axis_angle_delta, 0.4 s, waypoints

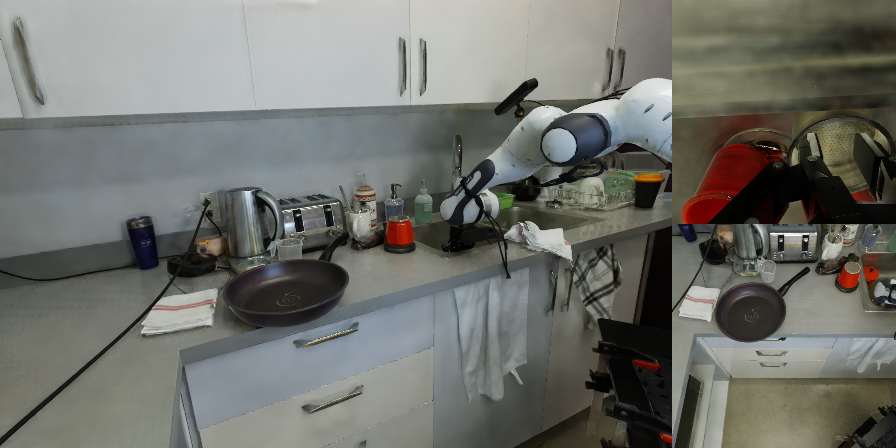R 591 -494 96, 14 -15 -98, 65 76 -2, 32. Camera 355 708 573, 52 -82 -25, -85 -52 -7

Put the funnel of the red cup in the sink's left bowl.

position: 0.7 -0.9 0.1; rotation: -0.13 -0.99 0.01 1.9; gripper: 0.4
